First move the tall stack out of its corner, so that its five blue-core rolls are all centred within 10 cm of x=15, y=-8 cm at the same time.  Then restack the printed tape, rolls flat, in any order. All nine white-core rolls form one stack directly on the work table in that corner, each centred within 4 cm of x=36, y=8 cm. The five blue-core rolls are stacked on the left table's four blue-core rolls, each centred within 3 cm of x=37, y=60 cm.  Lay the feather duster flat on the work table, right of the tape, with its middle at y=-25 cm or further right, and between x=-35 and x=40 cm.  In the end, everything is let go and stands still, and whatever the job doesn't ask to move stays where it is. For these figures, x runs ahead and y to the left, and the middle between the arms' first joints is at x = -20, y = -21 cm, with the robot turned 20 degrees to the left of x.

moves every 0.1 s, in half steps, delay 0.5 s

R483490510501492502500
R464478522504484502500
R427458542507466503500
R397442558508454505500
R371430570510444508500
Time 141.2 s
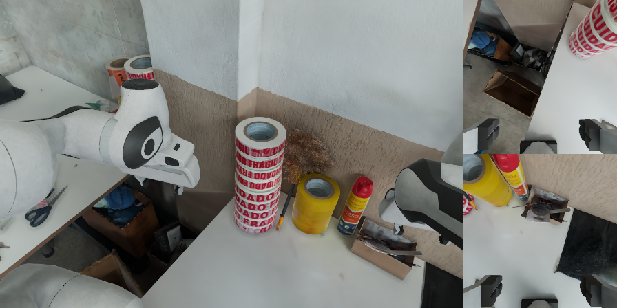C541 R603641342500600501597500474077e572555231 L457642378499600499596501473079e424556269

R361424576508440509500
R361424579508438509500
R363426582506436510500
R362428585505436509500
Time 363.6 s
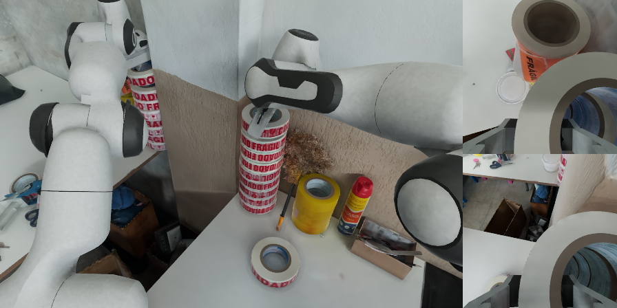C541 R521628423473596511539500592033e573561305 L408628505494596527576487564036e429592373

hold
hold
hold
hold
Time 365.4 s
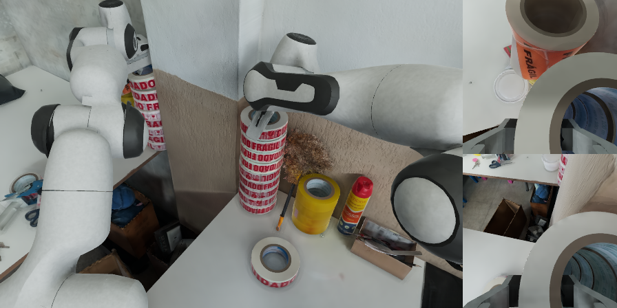C541 R520630424472595512539500592056e572562306 L409632506495596526576487564058e429593374

R504512491 L500514493
R504486491 L494482490
R503458493 L488452488
R505422492 L479420478
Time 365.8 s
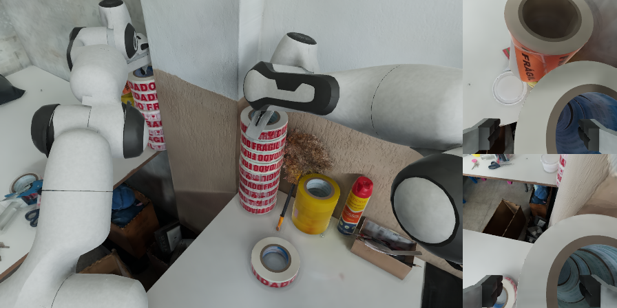C541 R520629425472595512539500592076e572562306 L409632506494596527576486563078e430593374

R508390490 L471402468
R532392468 L457416449
R554404446 L447438434
R579422418 L432462405494500501500
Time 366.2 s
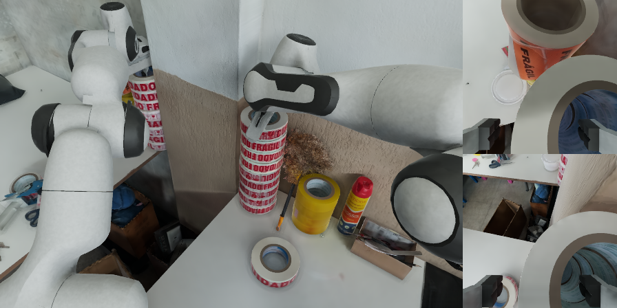C541 R520630424473596511539501592076e572562306 L409632506494596528576486563078e430591373

R595436395 L422476381492500502500
R586452395 L437488360495500503500
R572464404 L457498346
R541480430 L511524338496502505500
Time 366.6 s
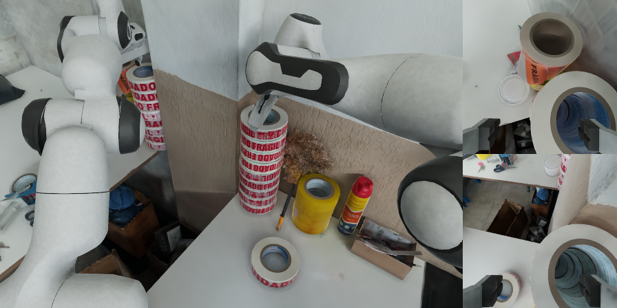C541 R524614421474596511538500592076e574558299 L403618500494596529576485563078e429583367

R520492452 L556546339496502505500
R505502471 L599566345496504505500
R501504483 L621578353
R500502488 L625580360500500504500
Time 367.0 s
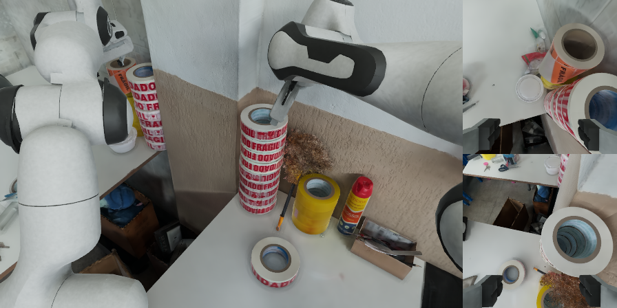C541 R536606410474596511539500592076e576553288 L392616484493596528575487565078e429569354

R499498491 L622576366
R500496493 L617570369503496505500
R501496494 L613566374503496505500
R500496496 L611562380503496505500
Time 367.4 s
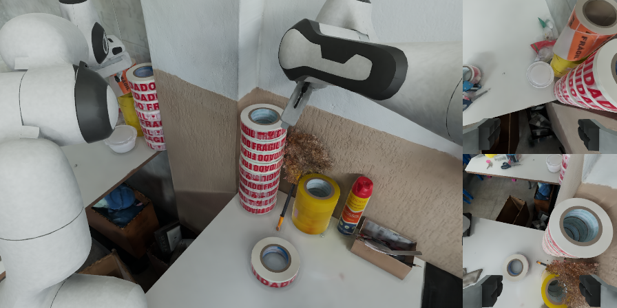C541 R537606406475596510539500592076e576551283 L405626464492596525577490563078e431557336

L611562382503496505500
L611560387503496505500
L612558391504496507500
R498502504 L612556396506496506500
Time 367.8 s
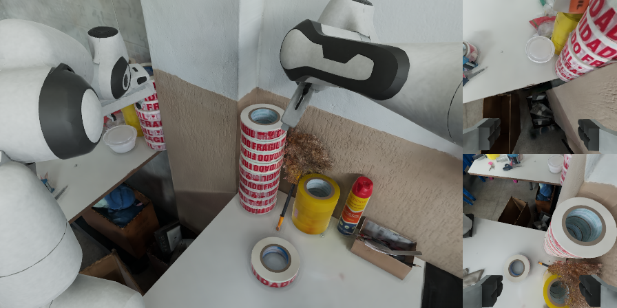C541 R538606405473596510539501592076e576551282 L421638448490597524577492563078e432552323

R500502504 L611556399506496506500
R500502504 L613554402505496504500
R500502504 L613554405505496504500
R498502504 L615552408505494504500
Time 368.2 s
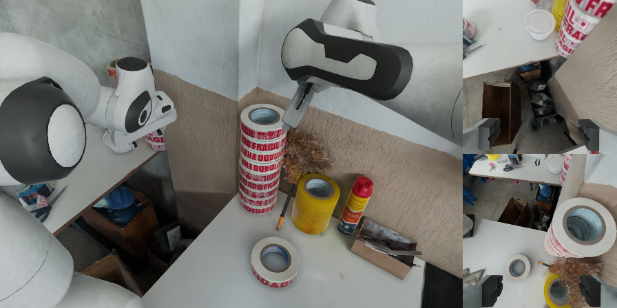C541 R538605404473596510538501592076e576551281 L440650429489597523578494563078e432549313

R498502504 L617552412506494506500
L619552415506496506500
L622554416505496504500
L624558419505496504500
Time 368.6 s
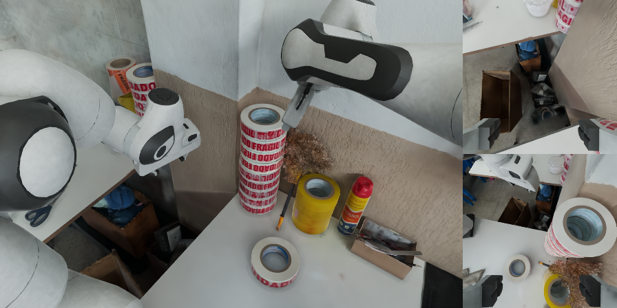C541 R538606405473596510539501592076e576551281 L460662409487597523578496563078e434549306

L628564421504496502500
L633570425504496502500
L636576428
L640582430501494502500
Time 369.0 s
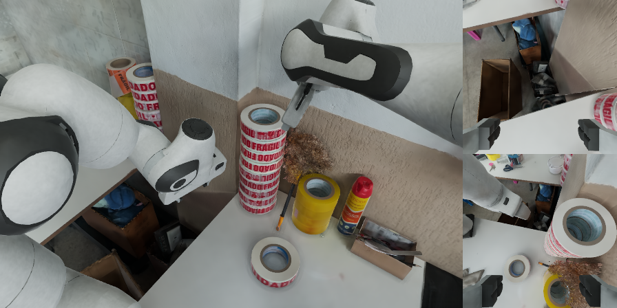C541 R537606405473596511539501592076e576551281 L476670394485596523578497563078e437549305

L646586436499494503500
L649586444499494503500
L646588448499494503500
L624576466500494504500
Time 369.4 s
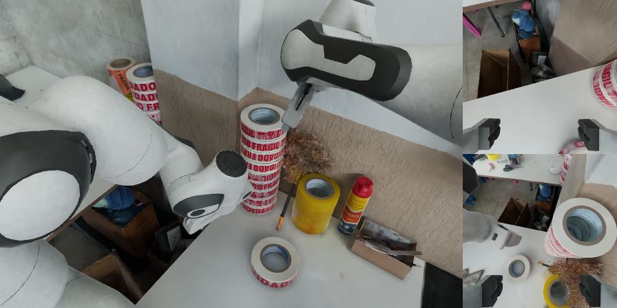C541 R537606405473596510539501592076e576551282 L494681375483595525578498562078e444550309

L605564480500494504500
L575542503502492503500
L553524521504492502500
L538510531505494504500
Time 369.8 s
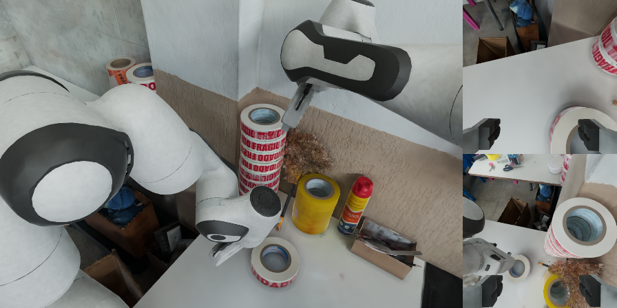C541 R537606405473596510539501592076e576551282 L512692361483596524579499562078e453553318

L529504532507494503500
L528502530507496503500
L527502528506496501500
L527502525506496501500
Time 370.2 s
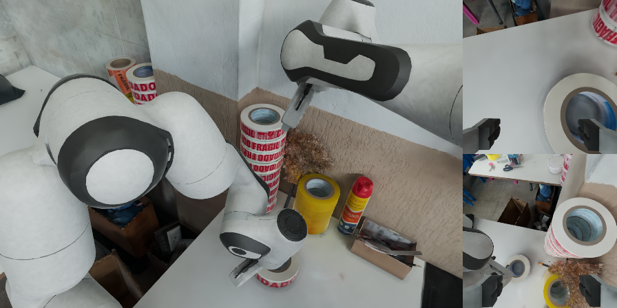C541 R537606405473596510539501592076e576551282 L519698356482596522578501562078e460557325

L523502519
L516502511
L509500504
hold
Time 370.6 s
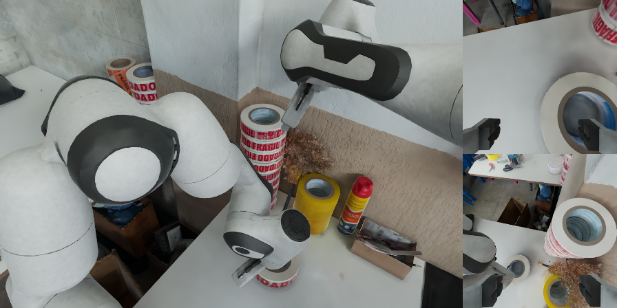C541 R537606405472596511539501592076e576551282 L520699358480595523577501563078e462558327

L499496498
L496494498
L496496498
L496496500
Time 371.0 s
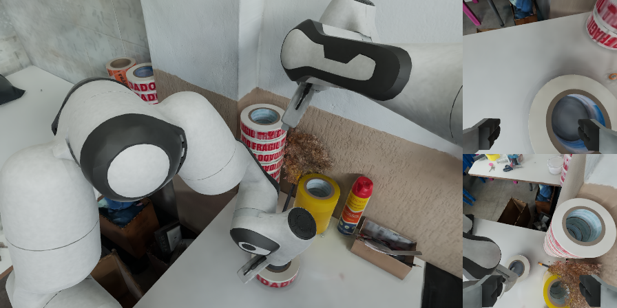C541 R537606405472596511539501592076e576551282 L523699360480595524576500564078e463559329

L496496500
L496496500
L496496500
L496496500
L496496500
L496496500
L494496499
L496498498
L497498499
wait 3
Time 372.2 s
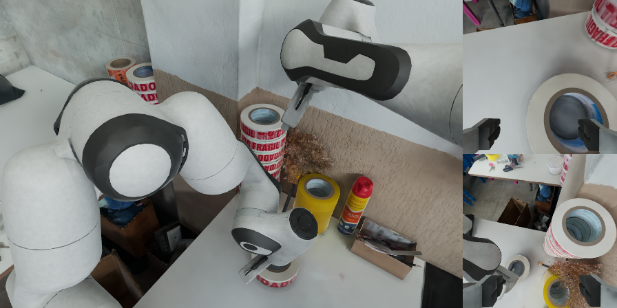C541 R537606405472596511539501592076e576551282 L523699360480595524577500564078e463559329

hold
L500526500
L500550500
L501580502
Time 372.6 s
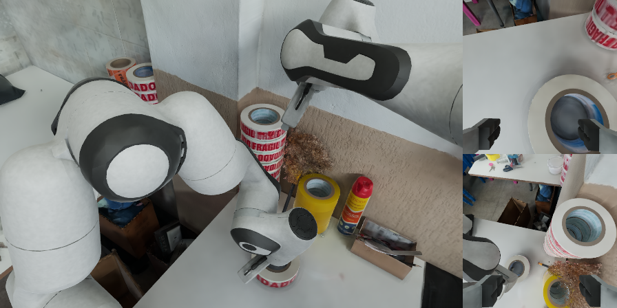C541 R537606405472596511539501592076e576551282 L523699360480595525577500564078e463559329

L506606499
L514610496493498497500
L520608497493498497500
L524574501495498496500
L525540503
L524518504497500495460
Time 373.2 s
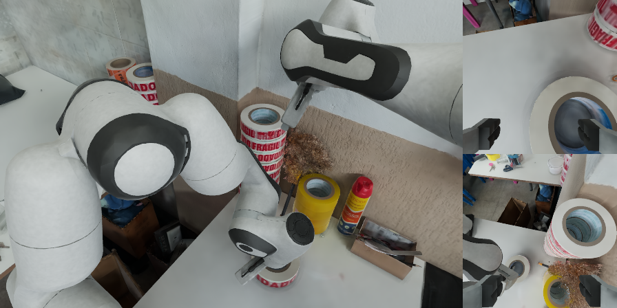C541 R537606405472596510538501592076e576551282 L520704361479594527577499564078e465562332

L522508505499500494460
L521508504497500495460
L514510501498500497460
L514510501498500497465
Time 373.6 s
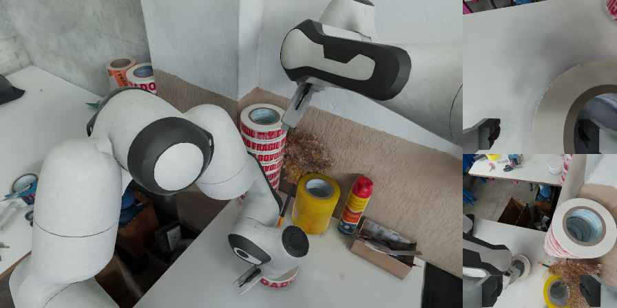C541 R537606405472596510538501592076e576551282 L520715360478594525576501564078e471567337

L514510501498500497465
L514510501498500497465
L513488502
L511464503
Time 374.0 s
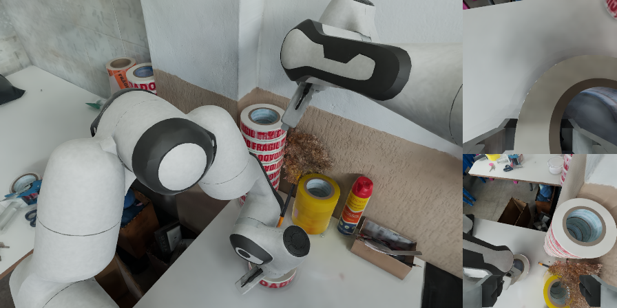C541 R537606405472596510539501592076e576551282 L521714360479595525576500565036e471568338

L491434515
L468404529
L436370549
L404346561
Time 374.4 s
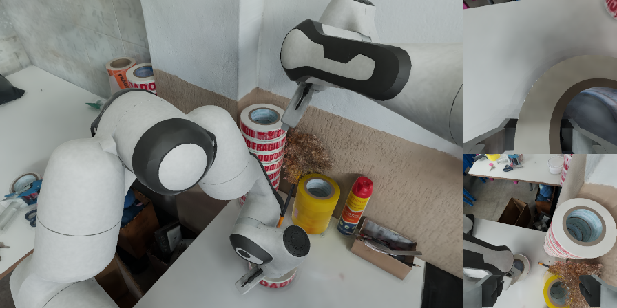C541 R537606405472596510539501592076e576551282 L521714360479595525576500564036e471567338

L381334566
L371332565506502499490
L368334560507504500490
L368340556507504500490
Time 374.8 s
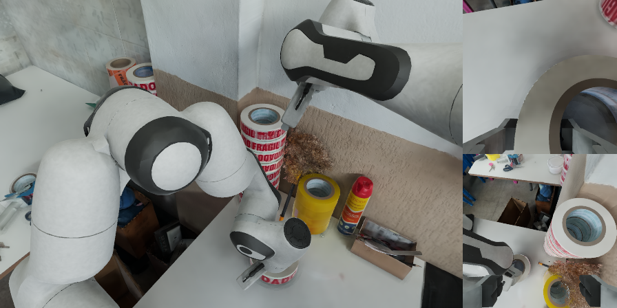C541 R537606405473596510539501592076e576551282 L520705365480596522576501565036e464562332

L364350558506504501490
L362360562
L359374568
L358384571503502501490
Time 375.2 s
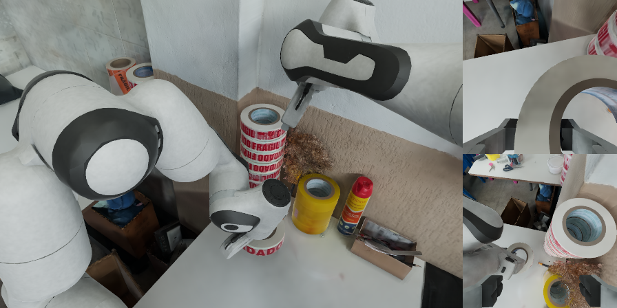C541 R537606405473596510539501592076e576551282 L507687376482596522576499565036e452554321

R493504485505494492500 L359398575
R487508471508488486500 L359408580502500499490
R473518441512476474500 L361416583
R464526412517466463500 L365418590
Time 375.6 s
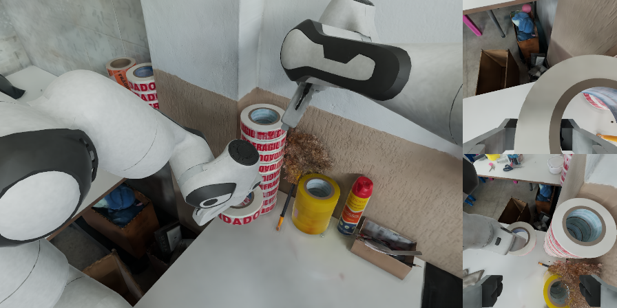C541 R537606405473596510539501592076e576551282 L487665390483595525576497564036e438549303

R463538398522456456500 L368420595499502498490
R469550392527450453500 L371420600
R483568404529448452500 L373420602
R498582417528446450500 L375424605497502499490
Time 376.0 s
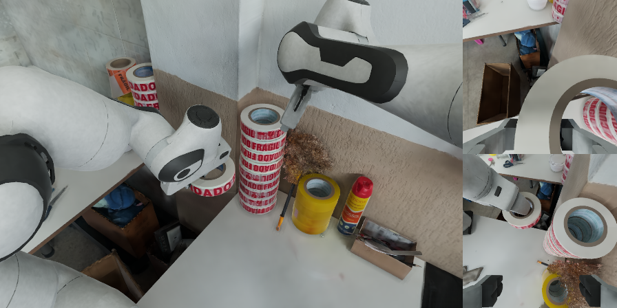C541 R535607402480597510532496595076e575551279 L466653404483595527576495565036e432549297

R513602438528446450500 L377428609
R521614454528446450500 L376430612496502498490
R528626466526444451500 L377430613
R530630472523444450500 L376430616498502497490
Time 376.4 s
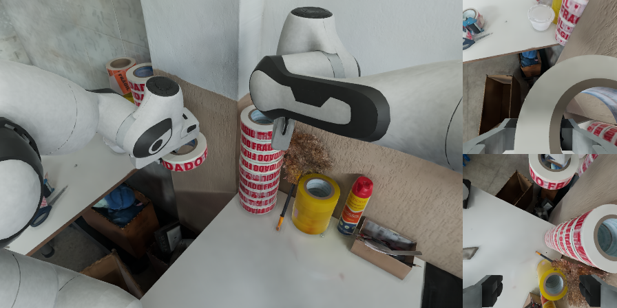C541 R528612391498599517511483598076e573550272 L448644417484594529576493565036e430549298

R530632477523446450500 L376428619
R528634480523448453500 L377428620
R524636485521450454500 L377428620496502498490
R521638489518450456500 L378428622
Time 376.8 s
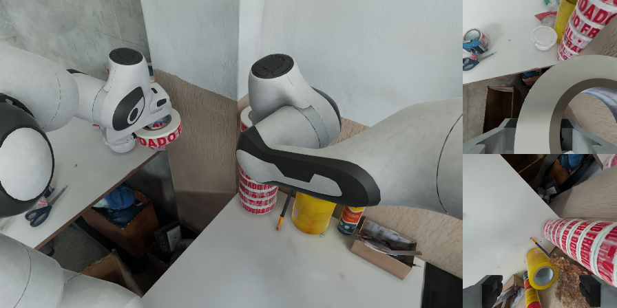C541 R529628385521592534475471592076e572549267 L426632433485594530576491565036e429549306

R518644496516450457462 L377428625498504497490
R516652499514450458462 L378428627498504497490
R516666507514452458477 L399432633498504497490
R517676513514456458500 L419438639498504497490
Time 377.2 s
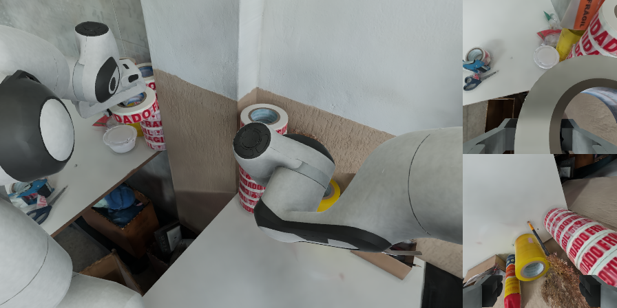C541 R533644384533579551447471580076e571550270 L408624447486594531575490565036e429550316

R514676519513458459510 L464452640499504494490
R511674521513460459500 L498466638499506494490
R504644521509468469500 L532478628498506497490
R502616518506476475500 L550486619498506497490
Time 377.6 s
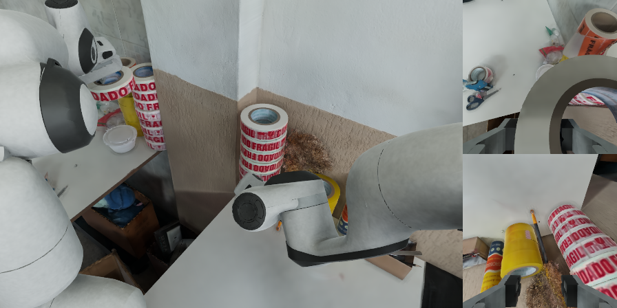C541 R536663385536563569421480559028e571553284 L389614462486594532575489565036e429555332

R498574513503486486500 L558488605499504494490
R498538508500494493500 L558488594500500493490
R499516503 L550488582500500493490
R502504499 L546490575502498492490
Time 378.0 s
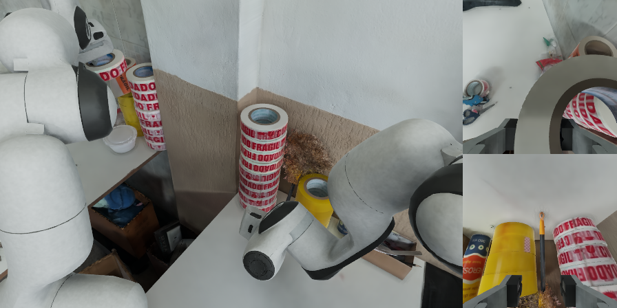C541 R539688388531548582407496537037e571562306 L387609482487594532576489565036e429565350

R504502495 L542500568502498492490
R505504492 L542512564502498492490
R506504491 L538526554502498492490
R506504491 L534536545502498492490
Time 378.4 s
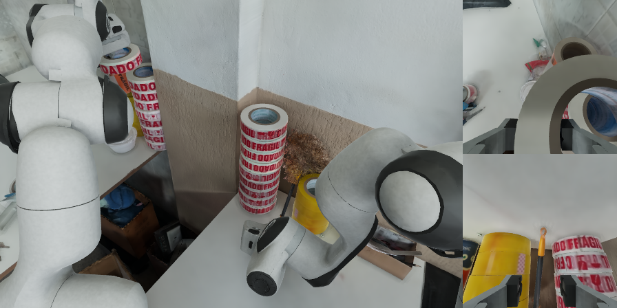C541 R538695390529546584406499533037e571568314 L395610493487594531577490563036e430574360

R505504492 L524530532500498493490
R505502492 L517518520502498492490
R502502496 L507500512503498493490e493520511
R501500497 L504486507503498493490
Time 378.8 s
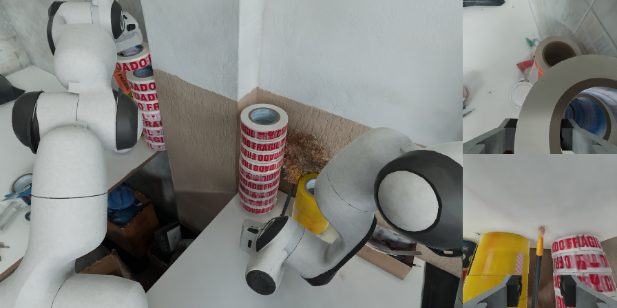C541 R538695390529545584406499533037e571569314 L404614502487594531577490563036e430585369

L500480504505498492490
L500478504505498492490
L499482503503498493490
L499482503503498493490
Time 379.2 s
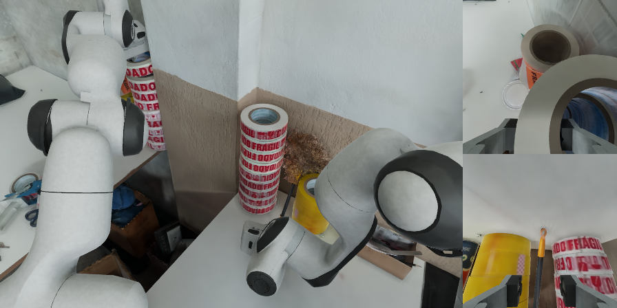C541 R539696389530546584406500533037e571569314 L406620505487594530577490563036e430590372

L497486502503498493490
L496492500
L494498499
hold
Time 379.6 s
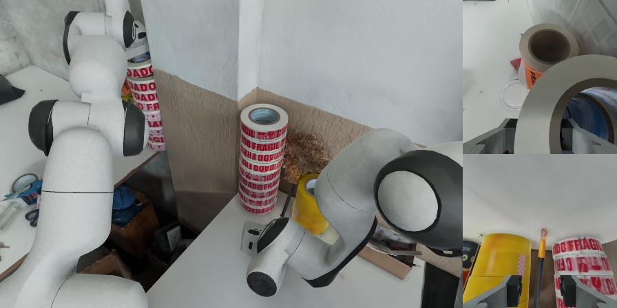C541 R539696389530546584406500533037e571569314 L407619506487594531577489563036e430590372

hold
L504502500
L504500500
hold
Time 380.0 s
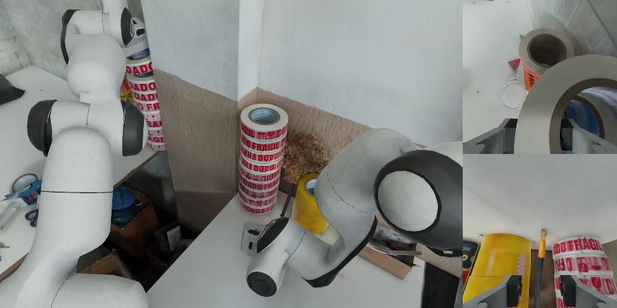C541 R539696389530546584406500533037e571569314 L406617506489594532576486564036e430590372

hold
hold
hold
hold
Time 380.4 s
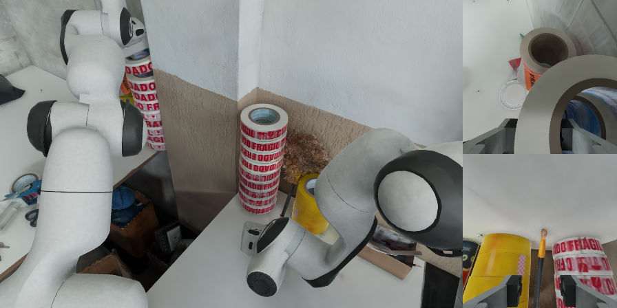C541 R539696389530546584406500533037e571569314 L406618506490594532576486564036e430591373

R505510516502500503495 L504510500
R508522532504502507495 L509520499
R515540559506502513500 L509526499
R518562583507502519500 L507530500
R519570587504502518500 L506528501
R517574586501502516500 L504524502
R514566572498500513500 L504518502504500502540
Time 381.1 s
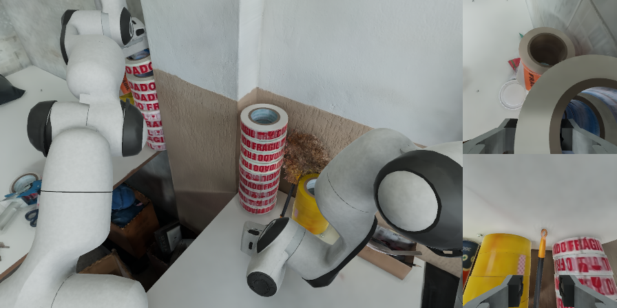C541 R539696390530546584406500533028e571570315 L407618506490594532576486564036e430591373

R507556561497498511500 L503512501504500502540
R504546549498498508500 L500484496504500502540
R503538538498498508500 L495466489501500502521
R501530528497498507500 L488442481
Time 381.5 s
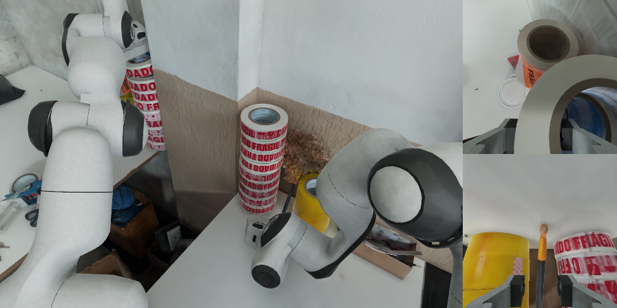C541 R543700399529544585406495535032e572574320 L407621506491595530576487564036e430591373

R501524521497496507500 L480428475
R501520516497496507500 L468438459
R501518513499496506500 L458454446
R502518511499496506500 L444474420494502501500
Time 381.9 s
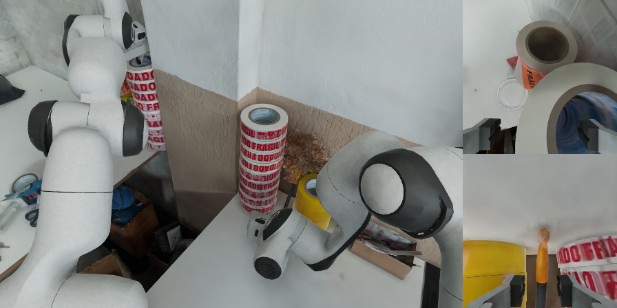C541 R544705406529544585407493536032e573579325 L407618506491594533576485564078e430590372

R502520511499498506500 L432488394492504502500
R504518510 L420492371492504502500
R502514508 L414492353492504502500
R500508504 L432500363494506501500
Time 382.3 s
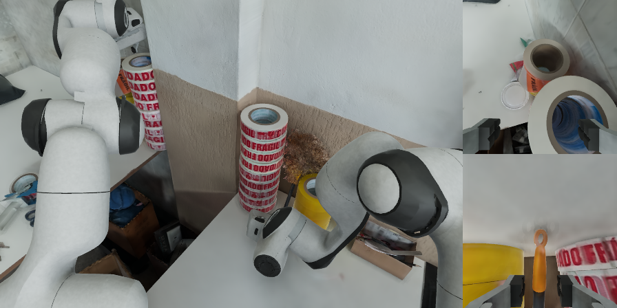C541 R544706407529544585407493535032e573581326 L404607504490593535575484564078e428586369

L452508379494506501500
L478522415497506502500
R497496499 L496532444496506505500
R499496498 L504536465496506505500
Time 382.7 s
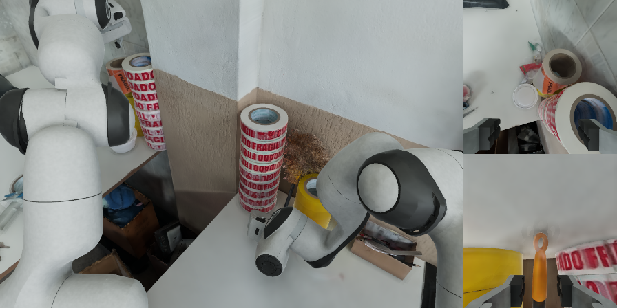C541 R544708408527545585407492535032e574582327 L392601492490594534574485565078e427575361

R498496497 L507536477496508505500
R498496497 L506534482497506507500
R498496497 L504530483497506507500
R498496497 L503528482496504505500
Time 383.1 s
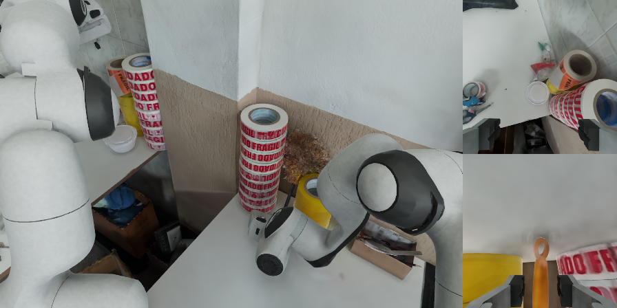C541 R544709409527546585407491535032e574583328 L385597480491594533574484566078e427565350

R498496497 L500530481
R498496497 L495530484
R498496497 L494526490
R499496498 L495518496
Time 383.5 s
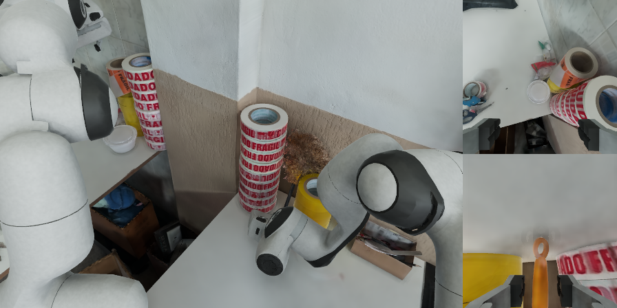C541 R544709409527546585407491535032e574583328 L386598479490594534575485564078e427563348

R501496497 L498508501
R502496499
R503496498 L502496503
R503496498 L500496504
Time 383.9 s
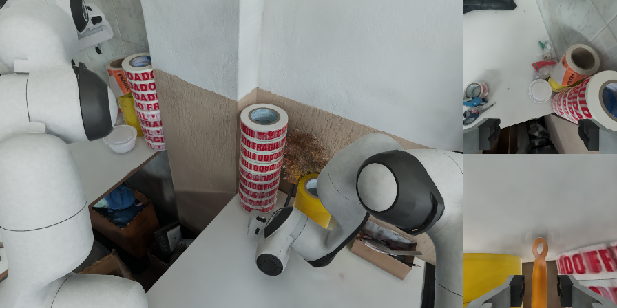C541 R544709409527546585407491535032e574583328 L386600477489594532576487564078e428562346

R503498498 L499496503
R502498496 L498496504
R502500496 L498496504
L499498503
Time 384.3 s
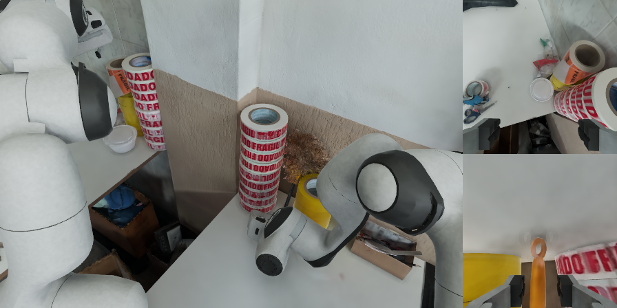C541 R544708409527545585407491534032e574583328 L386602476490594532576487564078e428562346

L500498504
hold
hold
hold
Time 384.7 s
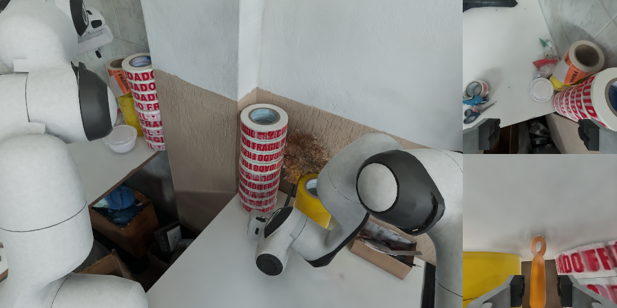C541 R544708409527545585407491534032e574583328 L386602476489594532576487564078e428562346

hold
hold
hold
R501500502499500498468
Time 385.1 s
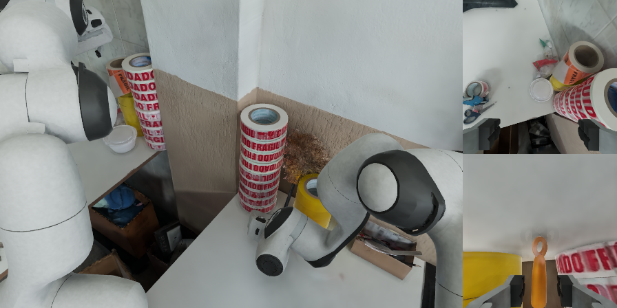C541 R544708408527545585407491534032e574582328 L386601476489594532576487564078e428562346

R501500502499500498468
R501500502499500498484
R501500502499500498488
R501500502499500498488
R500500500500500500488
